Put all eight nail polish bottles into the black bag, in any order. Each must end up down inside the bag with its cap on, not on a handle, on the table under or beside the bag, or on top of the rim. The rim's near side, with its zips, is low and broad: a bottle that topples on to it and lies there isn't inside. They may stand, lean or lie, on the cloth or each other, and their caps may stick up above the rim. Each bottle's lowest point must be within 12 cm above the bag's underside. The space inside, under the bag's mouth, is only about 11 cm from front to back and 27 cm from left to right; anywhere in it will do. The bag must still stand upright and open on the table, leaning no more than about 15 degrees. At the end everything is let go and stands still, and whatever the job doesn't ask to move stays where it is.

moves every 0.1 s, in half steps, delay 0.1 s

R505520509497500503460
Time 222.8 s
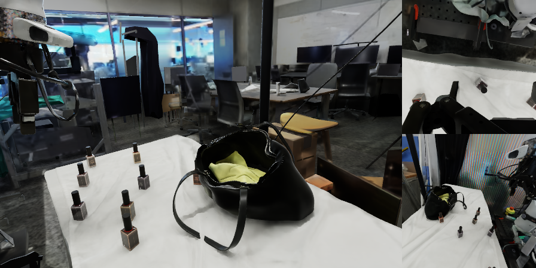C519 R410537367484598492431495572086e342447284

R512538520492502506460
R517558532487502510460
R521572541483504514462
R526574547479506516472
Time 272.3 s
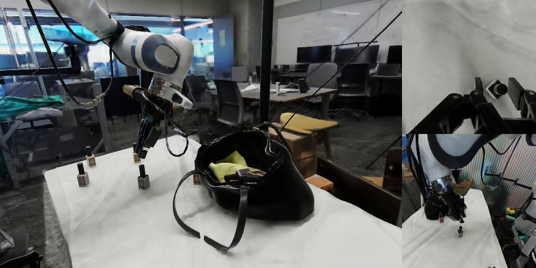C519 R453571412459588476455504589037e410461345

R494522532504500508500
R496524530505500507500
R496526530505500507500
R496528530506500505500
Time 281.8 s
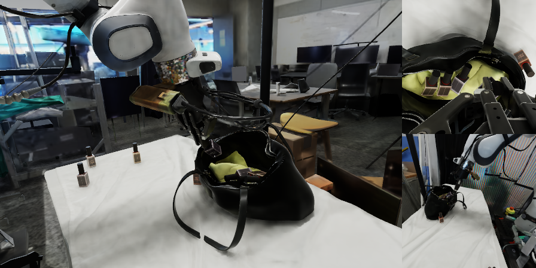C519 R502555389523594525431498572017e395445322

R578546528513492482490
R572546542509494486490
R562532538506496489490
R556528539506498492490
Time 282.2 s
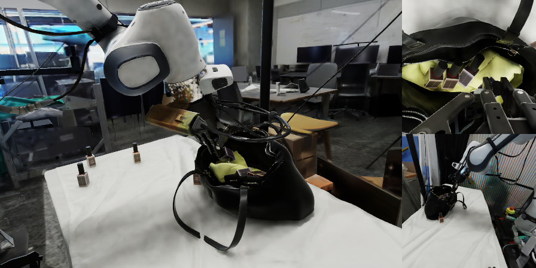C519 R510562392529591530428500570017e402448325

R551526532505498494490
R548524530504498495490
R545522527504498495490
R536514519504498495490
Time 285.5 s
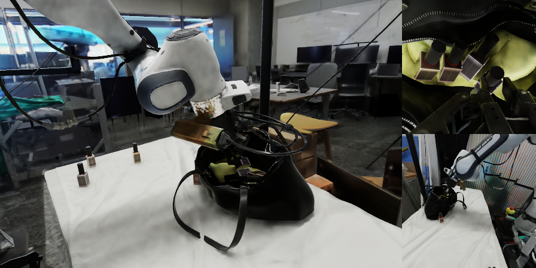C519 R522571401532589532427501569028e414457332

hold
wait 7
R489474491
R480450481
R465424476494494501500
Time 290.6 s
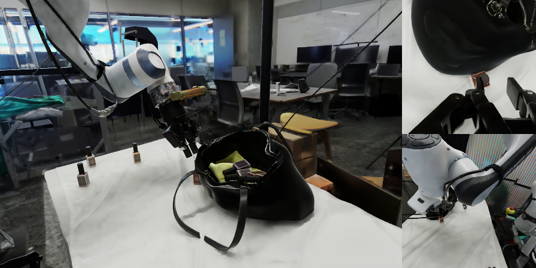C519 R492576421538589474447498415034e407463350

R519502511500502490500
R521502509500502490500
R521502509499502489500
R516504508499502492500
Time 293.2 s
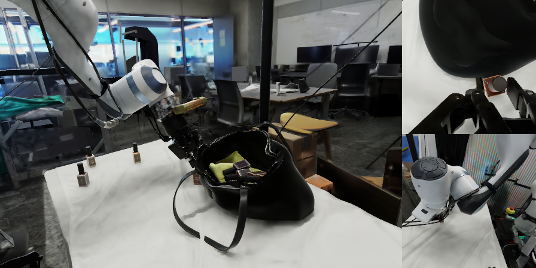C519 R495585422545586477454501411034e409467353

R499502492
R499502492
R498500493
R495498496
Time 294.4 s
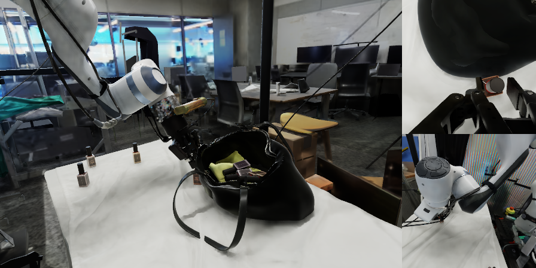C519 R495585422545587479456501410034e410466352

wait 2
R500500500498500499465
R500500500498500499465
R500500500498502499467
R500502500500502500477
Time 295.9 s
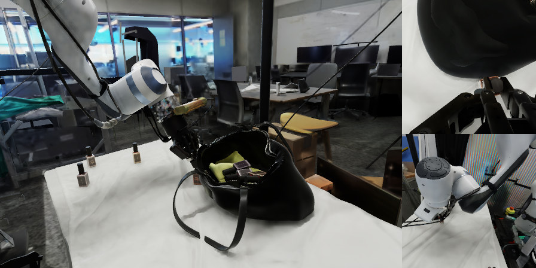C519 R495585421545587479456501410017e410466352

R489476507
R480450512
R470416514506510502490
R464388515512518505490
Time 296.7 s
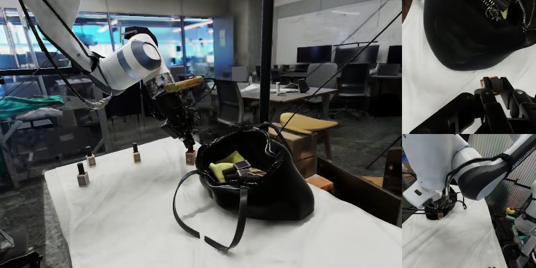C519 R490568423539590480443506418017e404459347

R497424469529542511490
R496430471531542510490
R494432469531542510490
R494434466531544510490
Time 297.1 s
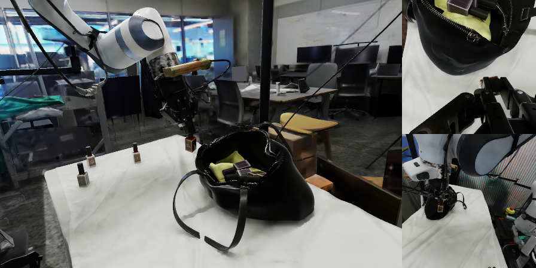C519 R491556420531594485426514434017e402454341

R496438461532544511490
R500444456532544511490
R505454447531542510490
R510464444532542508490
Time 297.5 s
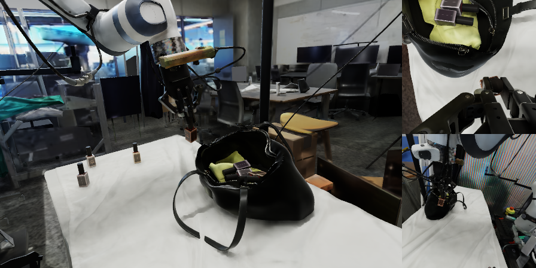C519 R492548415523597493412517455017e400450335

R514480442532542508490
R519490440533544507490
R521502440535544505490
R523510441533544504490
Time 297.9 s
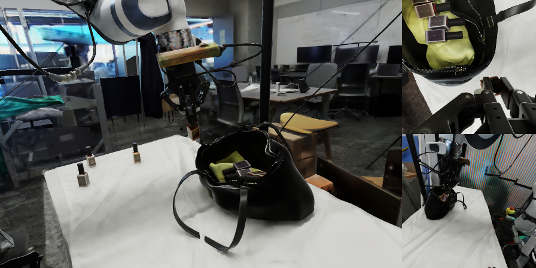C519 R494545408517599500405516475017e398448330

R522516443533544504490
R523518444533544504490
R526520444533544504490
R529522441533546504490
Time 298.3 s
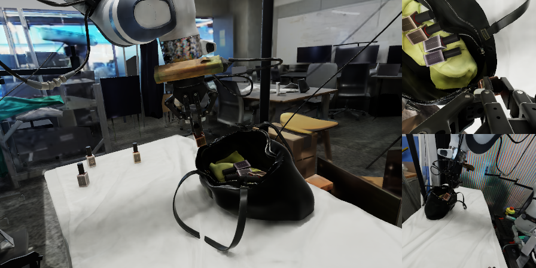C519 R497549400513599511401513499017e397446326

R536526444532546503490
R542530446532546503490
R554534469530544501490
R567538491530542501490
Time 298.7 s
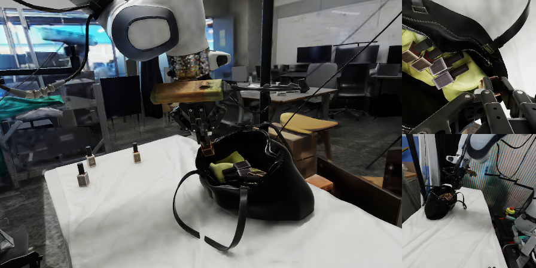C519 R502555391512596524404505526017e399446324

R576540524523532501490
R577538545515522497490
R568526546509514495490
R563520552507508495490
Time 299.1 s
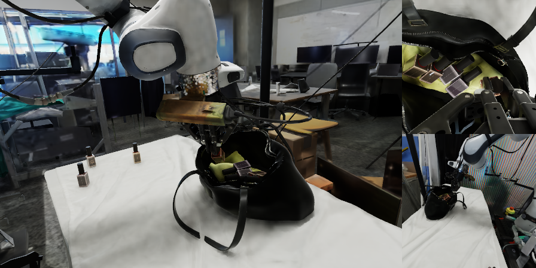C519 R507560391513594531409500540017e403448325

R557516550507506495490
R556514549505504494490
R552512543505502494490
R544508531504502493490
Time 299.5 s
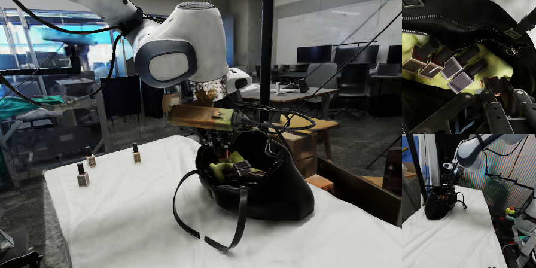C519 R513564398514594532410498543017e409453329

R540508528502502494490
R538506523502504494490
R535506524502502494490
R533506522502502494490
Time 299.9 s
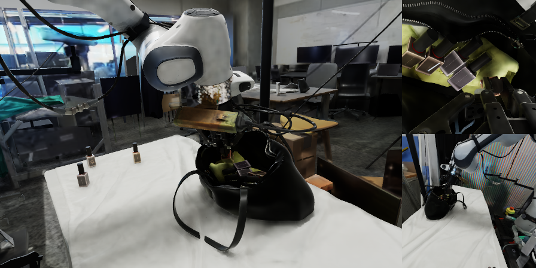C519 R515566401513593533410498543017e412455331

R533506522501502493490
R533506522501502493490
R532504518501502493490
R531502513501502493490
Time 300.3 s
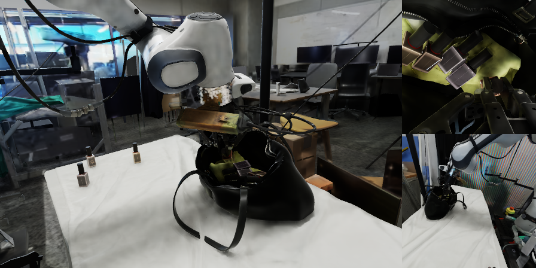C519 R516568403513593533410497543017e413456332

R530500507501502493490
R529498503501502493490
R526496503501502493490
R526496503501502493490
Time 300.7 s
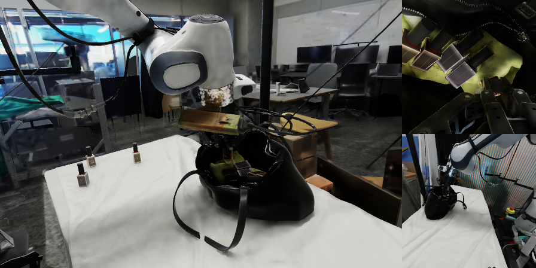C519 R516568405513593533410498543017e414457333

R522496502501502493490
R516498500
R508500499
hold
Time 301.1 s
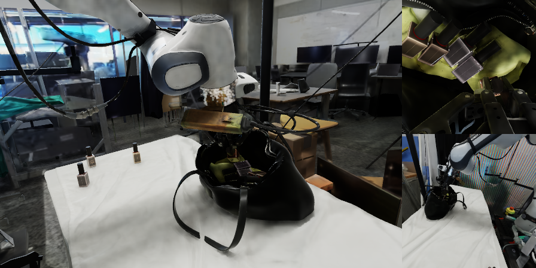C519 R519568405516593534410500544017e415458333

hold
hold
hold
hold
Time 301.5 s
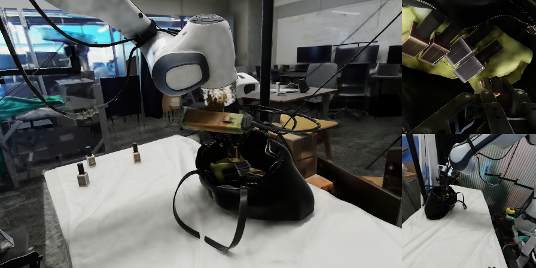C519 R520568405517593534410500544017e415458333

hold
hold
R500500497500500500520
R500500497500500500520
R498500499500500500520
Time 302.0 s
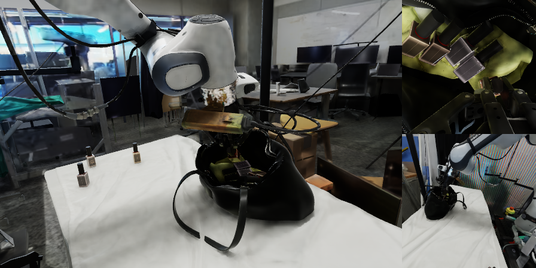C519 R520568405517593534410500544020e415458333

R498500499500498500512
hold
hold
hold
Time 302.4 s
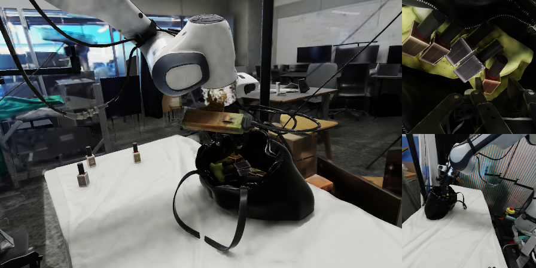C519 R520568405517593534410500544036e415458333

hold
hold
hold
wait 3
R493476489
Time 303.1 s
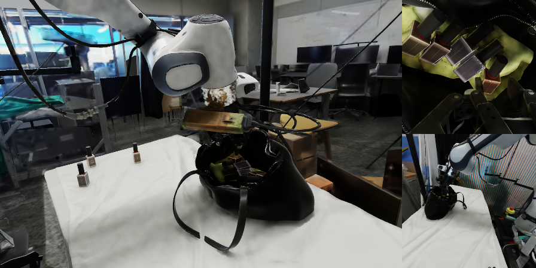C519 R520568405517593534410501543036e415458333

R488450480
R469416474500502503500
R448388472498504506500
R423402486494512511500
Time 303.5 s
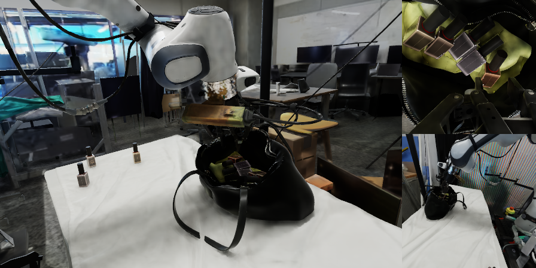C519 R520562404517592534410501543036e412456332

R408426502493518515500
R400466524490524518500
R401498538489526519500
R409518544488530521500
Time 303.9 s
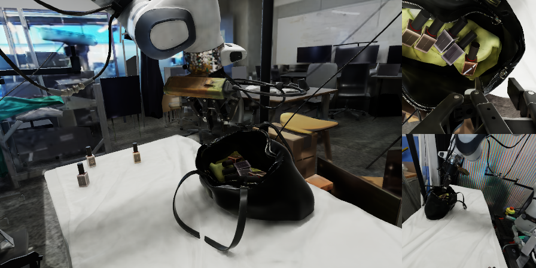C519 R509550406514594530413498549036e404450329

R416528545488532521500
R422528544488534524500
R426526545488536524500
R429526548485536524500
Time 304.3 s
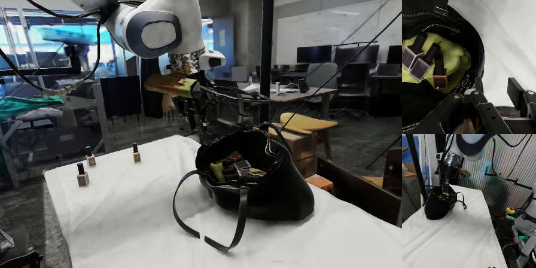C519 R498553413509596525419493558036e402450331

R434524552484536526500
R437524557484538526500
R440522560484538526500
R442522561484540526500
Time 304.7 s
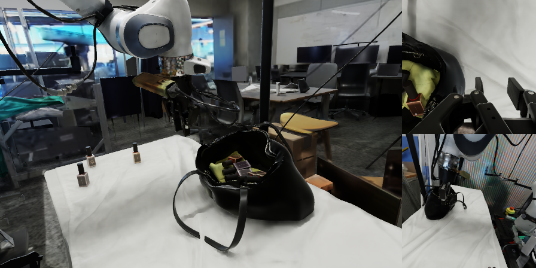C519 R485557421499599517433487573036e401451335

R442522564483540527500
R441522565483540527500
R439520567483540527500
R437520570483540527500
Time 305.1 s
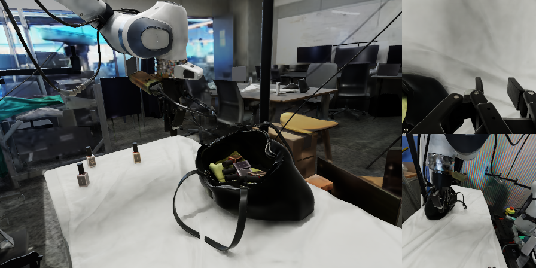C519 R475560428489599510448485584036e403454340

R433518572484540528500
R430516575486540530500
R429516576487540528500
R429514576487540528500
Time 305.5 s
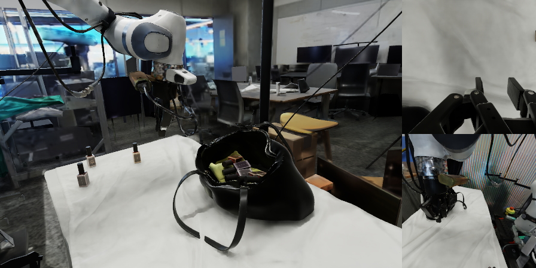C519 R465563436479598505466487593036e404458346

R426514576487540528500
R423512577487538528500
R423512577487536528500
R425510575487534528500
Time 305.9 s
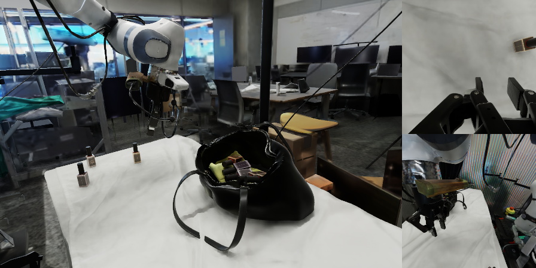C519 R454565445468595504484490598036e406463351

R425512575488534527500
R425516575487532525500
R427520572488530524500
R446516556490524518500
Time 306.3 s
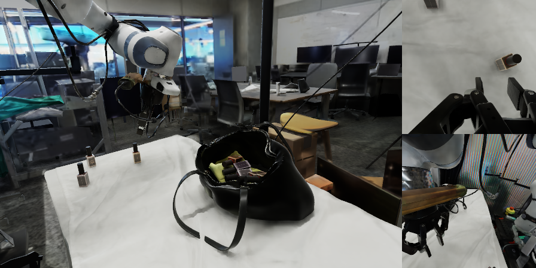C519 R444566454459591504499495600036e406468356

R455524548492520516500
R462526539493518515500
R465528536494516513500
R468526533494514513500
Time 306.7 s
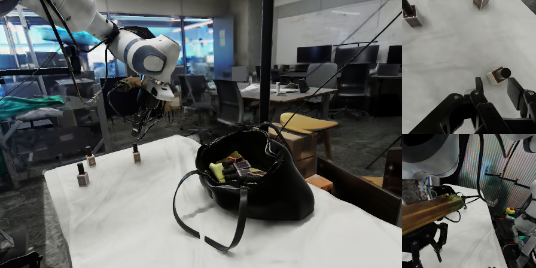C519 R438570459454589505507498600036e407471360

R474518528497512510500
R480516525496510507500
R483516520498508506500
R485516521499506504500
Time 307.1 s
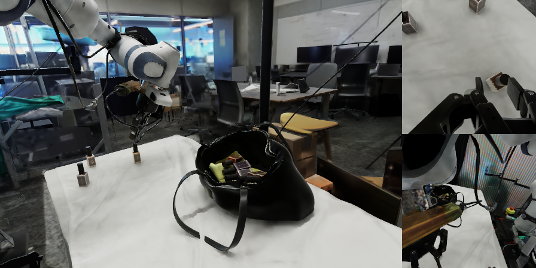C519 R436574461452588505509500600036e408474361

R485518521499506504500
R485520521499506504500
R486522523500508503500
R489518522502508504500
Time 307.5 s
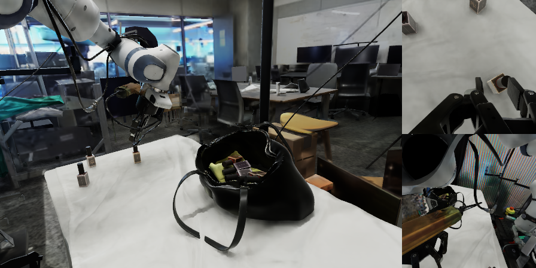C519 R435576461452587504509501600036e408475362

R488512521502508504500
R489508519502506504500
R489504517500506503500
R489504517500506503500
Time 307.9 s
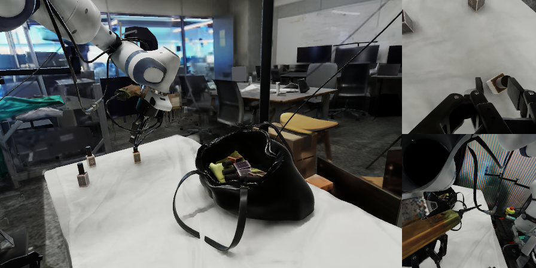C519 R435577462452587504510500600036e408476362

R489504517500506503500
R492504516500506503500
R495504512
R499502507
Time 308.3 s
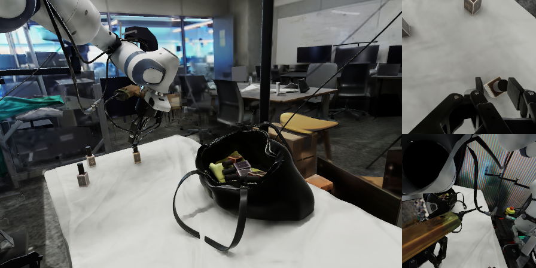C519 R434577463451587506512500599036e408476363

hold
hold
hold
hold
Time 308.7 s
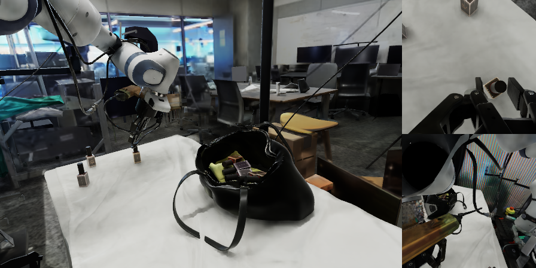C519 R434578464450587506513500599036e408477363

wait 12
R495502512
R494504526
R494504526
R496518523
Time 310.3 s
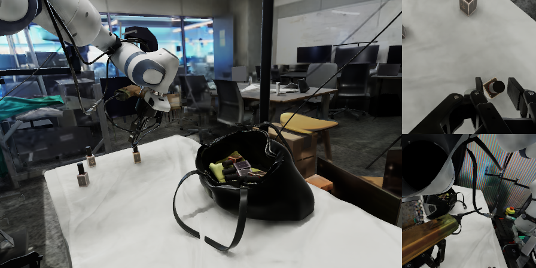C519 R434578465451587506513500599036e408477364

R500528513
R504532508
R505532507
R506528508
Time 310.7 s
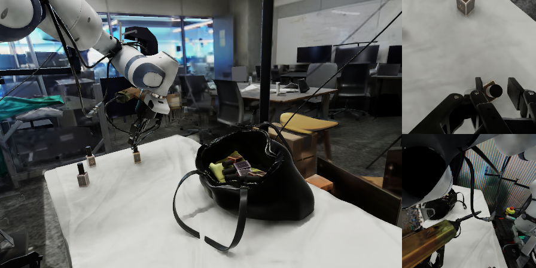C519 R432580466450587505512501599036e408479365

R507524511
R507524511
R508524512
R508520512
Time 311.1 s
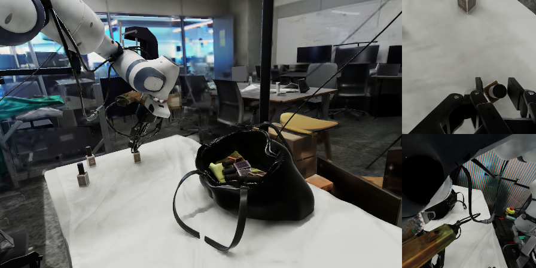C519 R432584466450586505512502599036e408481366

R508514512
R508510512
R505506512
R505504509
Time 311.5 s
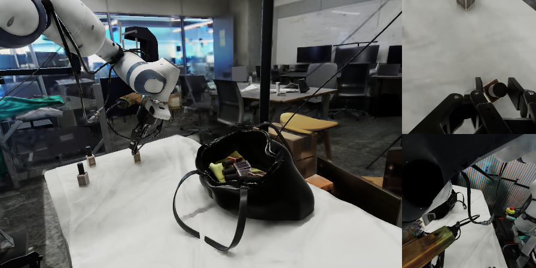C519 R432585466450586505513502599036e409482367

R502504507
R499502504
hold
hold
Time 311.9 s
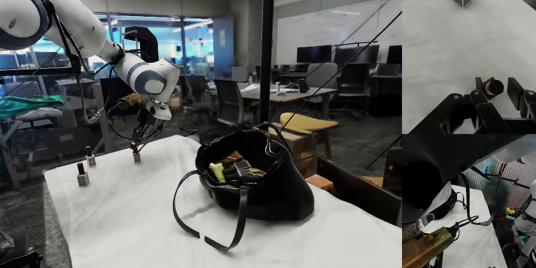C519 R433586467451587506513501599036e409482367

hold
hold
R501500498500500500463
R501500498500500500464
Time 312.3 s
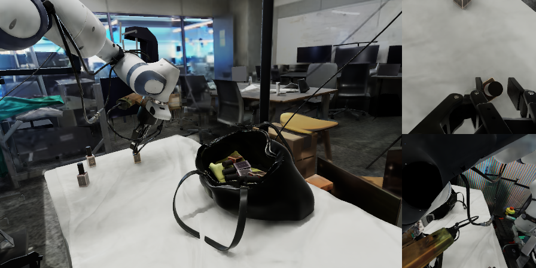C519 R433586468451587506513500599035e409483367

R501500498500500500466
R501500498500500500475
R501500498500500500482
R501500498500500500483
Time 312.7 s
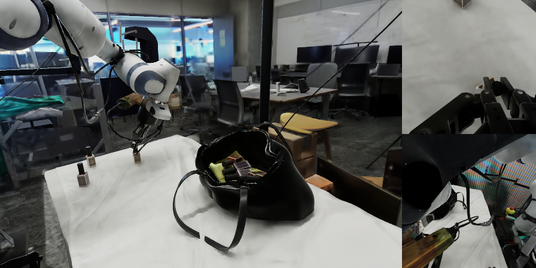C519 R433586468451587506513500599017e409482367

R501500498500500500483
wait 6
R504472493
R503444487498498499490
R512410461501494493490
R518382432501488486490
R523368397501482480490
R512398401498486483490
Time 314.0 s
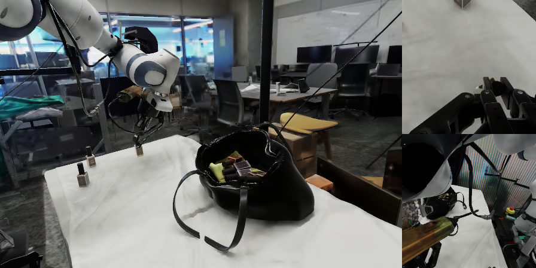C519 R437577466454588508510497599017e408477364

R509404386498484480490
R510418384498484480490
R517424379499482476490
R526432384500484474490
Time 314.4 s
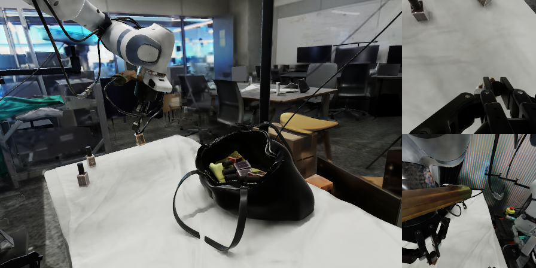C519 R441562455462592506502495600017e403464355

R531438388502484476490
R537450393502484476490
R541458397503484474490
R547466399503484474490
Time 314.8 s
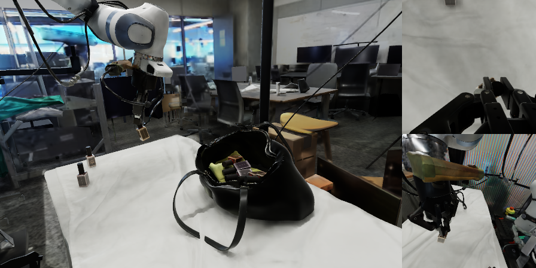C519 R446555444470595505494493600017e398456346

R549472400503482474490
R552476403503482474490
R554480404503482474490
R557484407503482474490
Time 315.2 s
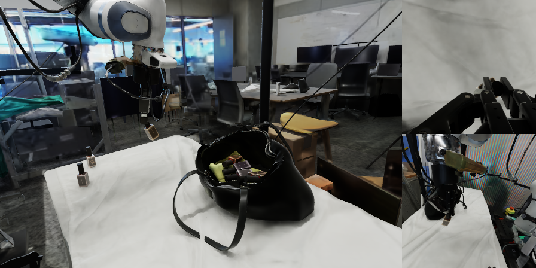C519 R456551431483598505484492598017e394450338

R558486408505482473490
R560490412506482474490
R560492412506482474490
R560494415505482475490
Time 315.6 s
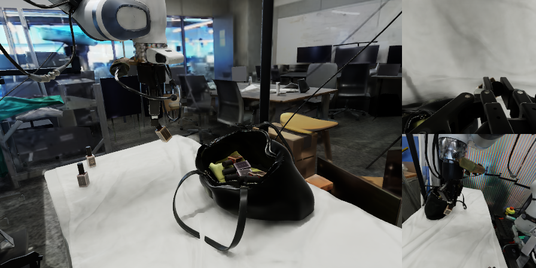C519 R467550420495600507475492596017e392447332

R562496416503482474490
R560496418503482474490
R561498420503482474490
R561498420505482475490
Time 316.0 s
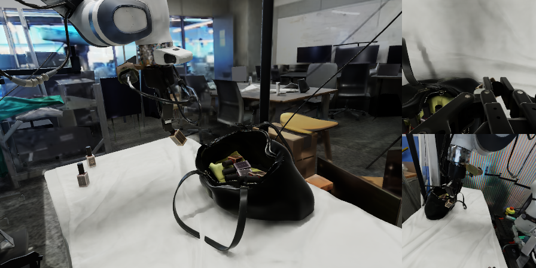C519 R478551410506599510466493594017e391445327

R562498422504484477490
R562496422504484477490
R562496422504484477490
R563496425502484478490
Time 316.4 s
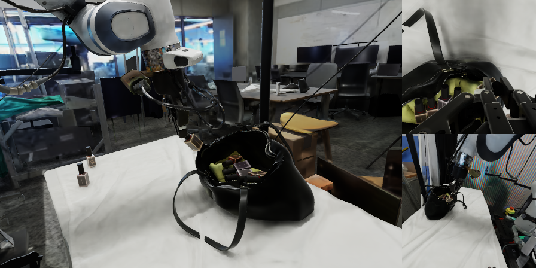C519 R488552401514598513460494591017e391444324

R563496427502484478490
R566498436504484480490
R572502445503486481490
R578508466504488483490
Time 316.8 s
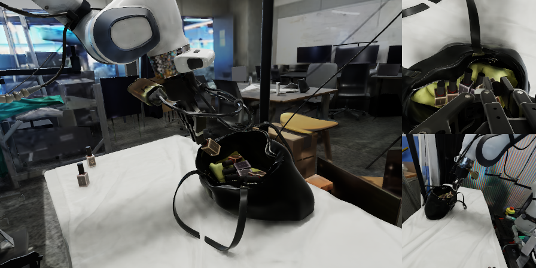C519 R500553390525596516452498588017e392444323

R585516482504488485490
R589524509505490488490
R592526527502492491490
R574518533501496496490
